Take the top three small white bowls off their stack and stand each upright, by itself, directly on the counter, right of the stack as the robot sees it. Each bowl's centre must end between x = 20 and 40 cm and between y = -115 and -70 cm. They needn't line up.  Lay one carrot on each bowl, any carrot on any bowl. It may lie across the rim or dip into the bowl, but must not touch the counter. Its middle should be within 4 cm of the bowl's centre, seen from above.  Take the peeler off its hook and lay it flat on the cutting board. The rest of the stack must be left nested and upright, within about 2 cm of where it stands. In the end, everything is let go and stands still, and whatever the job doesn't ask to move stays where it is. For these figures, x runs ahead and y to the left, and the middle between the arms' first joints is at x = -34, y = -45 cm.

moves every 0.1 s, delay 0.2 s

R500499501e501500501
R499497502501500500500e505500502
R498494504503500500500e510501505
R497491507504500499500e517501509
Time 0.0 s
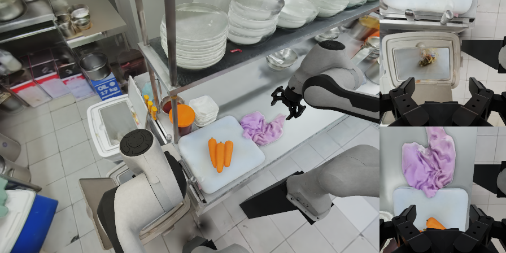C559 R603664366500600497552498414085e664580265 L470666284500600500556499417085e534579186

R496488511506500499500e525502514
R494485514508501500500e531503519
R491483518509501500500e535504525
R489483520510501501500e538505531
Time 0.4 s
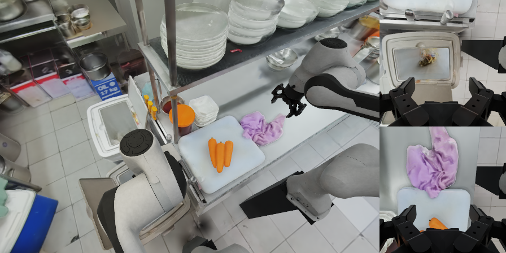C559 R602662368500600501552501415085e668580267 L470666284500600500556499417085e534579186

R486483523511501502500e540506537
R482484525511502503500e540507544
R478486527511502504500e538508551
R474489529511503505500e535510557
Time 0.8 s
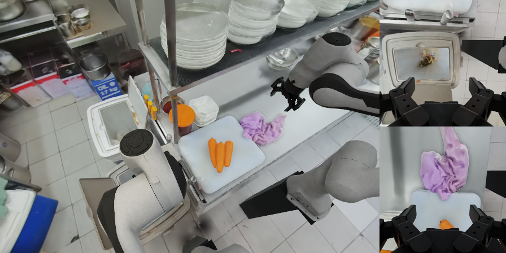C559 R600656374499599512552510415085e678582276 L470666284500600500556499417085e534579186

R470493531511503506500e531511564
R465498531510503506500e525513569
R459503531509503507500e518514574
R453509529508502508500e510515577
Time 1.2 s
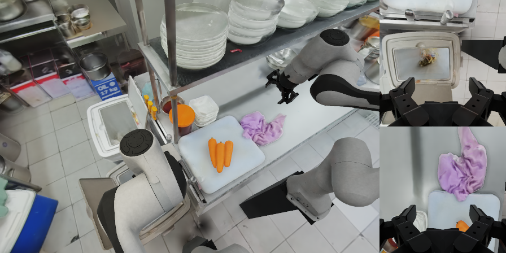C559 R593653383496597523549522416085e687584292 L470666284500600500556499417085e534579186

R448515527508502508500e502517578
R444521524507502508500e494518578
R441527520506501508500e486519577
R438531516506501507500e479520575
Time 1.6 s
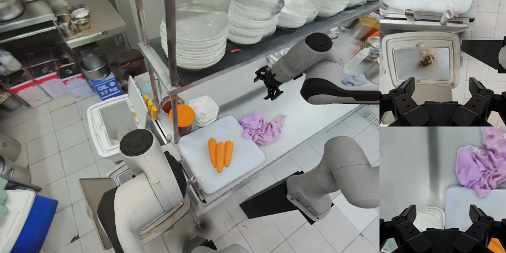C559 R579656392490594532546533418085e690588313 L470666284500600500556499417085e534579186

R436535511505500507500e472521571
R435539505505500507500e467521566
R436541500504499507500e463521560
R438542496504499506500e460521553
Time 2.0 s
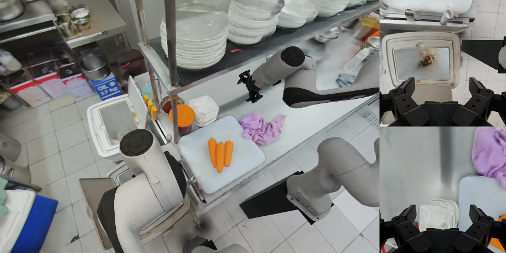C559 R562666396485591539544541420085e684593334 L470666284500600500556499417085e534579186

R442541493504498506500e460520547
R446539490504498505500e460519540
R452537489503497505500e463517533
R459533489503497504500e466516527
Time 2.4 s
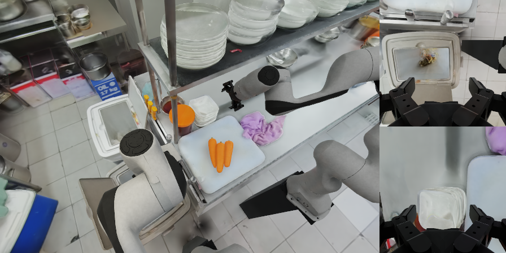C559 R545679394480588543543547423085e672598349 L470666284500600500556499417085e534579186

R466528490502498504500e472514521
R473521492502498504500e478511516
R480514495501499503500e485509512
R487508499501499503500e491506508
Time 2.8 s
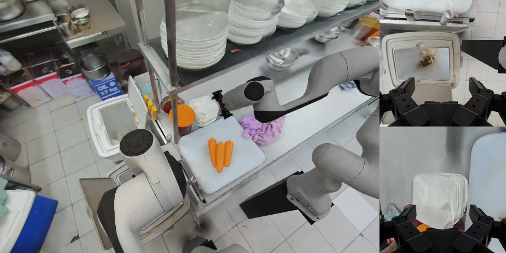C559 R534689390477586545544550426085e662601356 L470666284500600500556499417085e534579186

R491504501
R494502502
R494502501
R495502500
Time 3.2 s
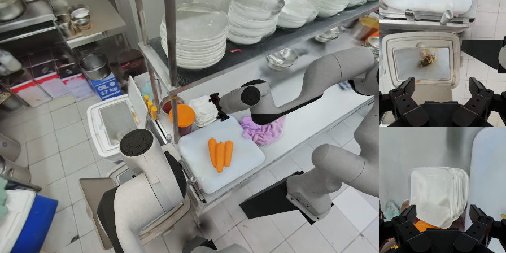C559 R531691389476586545544551427085e659602358 L470666284500600500556499417085e534579186

R495502500
R495503500
R496502500
R497501500
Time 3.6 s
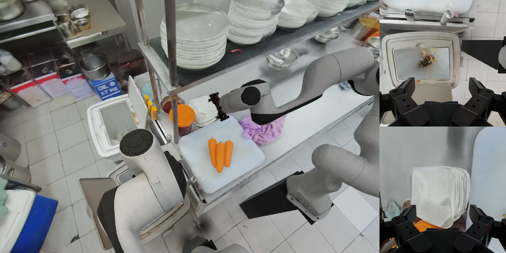C559 R530691389475585545544552427085e659603358 L470666284500600500556499417085e534579186

hold
hold
hold
hold
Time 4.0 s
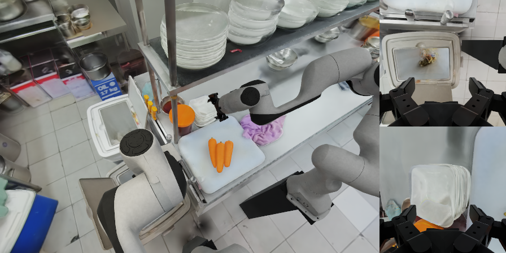C559 R529691389474585545544552427085e659603359 L470666284500600500556499417085e534579186

hold
R502507500500500500479
R503513500500500500479
R505524499500499500460
R506532498499499500460
R505531497499499500460
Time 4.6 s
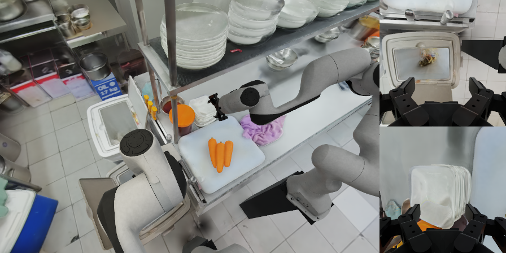C559 R530693390474585546543553427068e659604359 L470666284500600500556499417085e534579186

R503527497499499500466
R500520499499499500475
R498515500499499500484
R497512503500500500493
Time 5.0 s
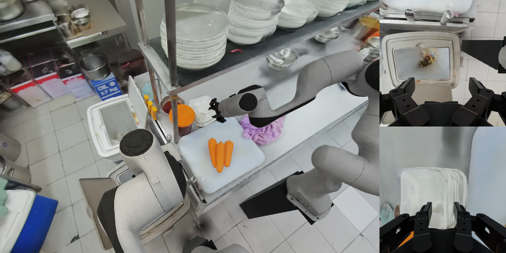C559 R531702390474585545544552427032e657606361 L470666284500600500556499417085e534579186

R496510505
R496506504
R497503503
R498500502
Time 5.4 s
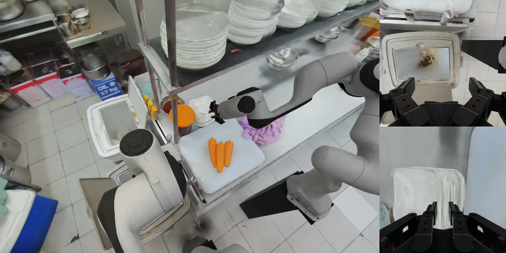C559 R530706391474585545545552427020e656608363 L470666284500600500556499417085e534579186

R499499501
hold
hold
hold
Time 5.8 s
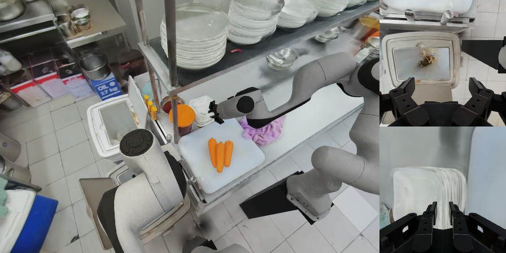C559 R530706392474585545544552427020e655609363 L470666284500600500556499417085e534579186

R500500500500500500480
R500500500500500500480
R500500500500500500484
R500500500500500500492
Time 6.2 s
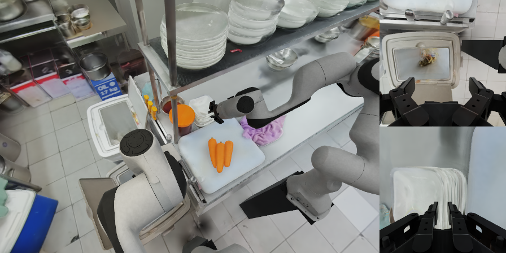C559 R530706392474585545544552427012e655609363 L470666284500600500556499417085e534579186

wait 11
R501494499501500501497
R503488499502500501497
R504482498503500502497
R506478498504500503497
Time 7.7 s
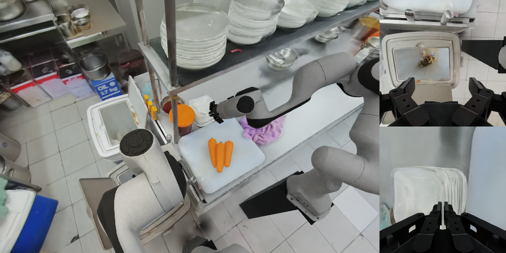C559 R530706392473585545544553427004e656609363 L470666284500600500556499417085e534579186

R507482498504500502497
R507486499504500501497
R507490500504500500497
R506491500503500500497
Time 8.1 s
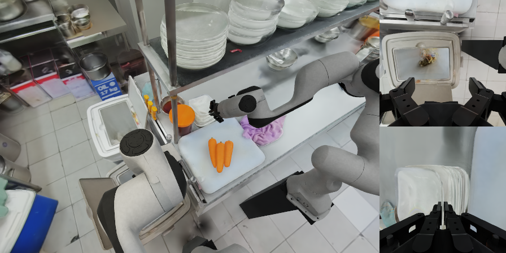C559 R529703391471584546543554428004e657608363 L470666284500600500556499417085e534579186

R505491500503500500497
R505491501503500500497
R505492501503500500497
R504495501
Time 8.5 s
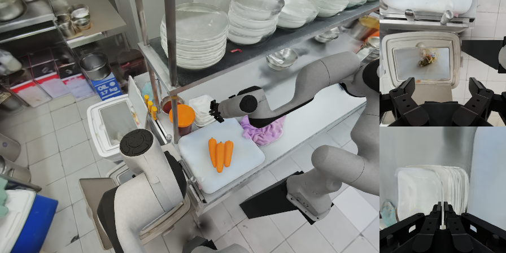C559 R530702391471584546543554428004e658608362 L470666284500600500556499417085e534579186

R503497501
hold
hold
hold
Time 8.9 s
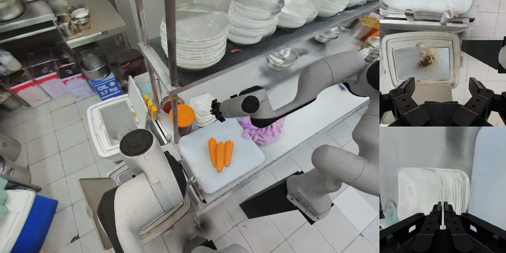C559 R531700391471583548543556429004e659606361 L470666284500600500556499417085e534579186

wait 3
R502493500501500501497
R506485500
R514478502502501502497
R521475505503501501497
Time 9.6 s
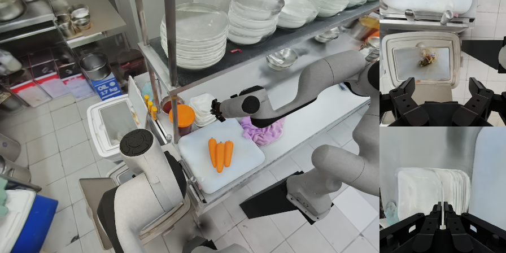C559 R531699391471582549543557430004e659605360 L470666284500600500556499417085e534579186

R534483512502502500497
R542491518
R557499528500503499497
R568503536500503499497
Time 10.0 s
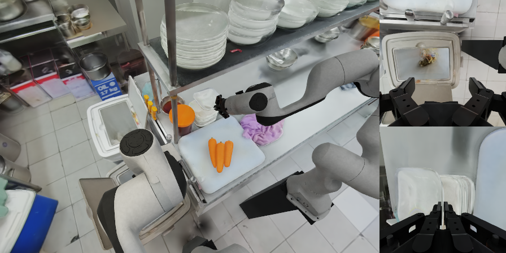C559 R537693394470580552540560430004e666603356 L470666284500600500556499417085e534579186

R575505542500503499497
R578506544500502499497
R576509543499501499497
R573513542499501500497
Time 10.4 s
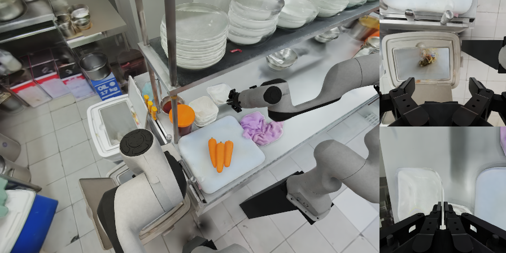C559 R557694406474580554536560428004e679602349 L470666284500600500556499417085e534579186

R571517541
R569520541499499501497
R568521543499499502497
R568521546
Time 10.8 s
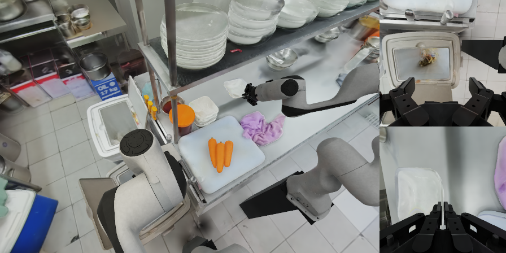C559 R582698420478580555534559427004e692604340 L470666284500600500556499417085e534579186

R567521549500499502497
R567521550
R566521551500499502497
R566522552
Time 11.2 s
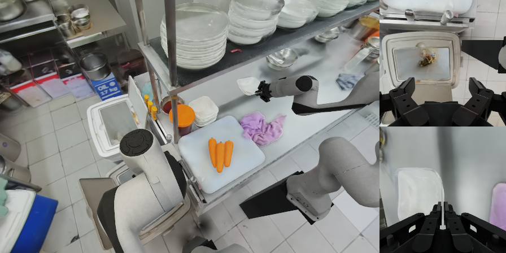C559 R606704432479581555532559426004e701609334 L470666284500600500556499417085e534579186

R564522550500499503497
R561523548499500503497
R549522541499499503497
R539521536499499503497
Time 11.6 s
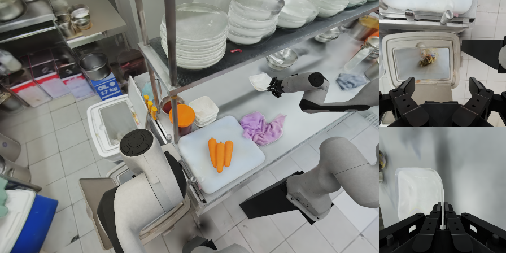C559 R629710446481580556531559426004e707615332 L470666284500600500556499417085e534579186

R522525526499498503497
R511531519498498503497
R499536513498497503497
R493538510498497503497
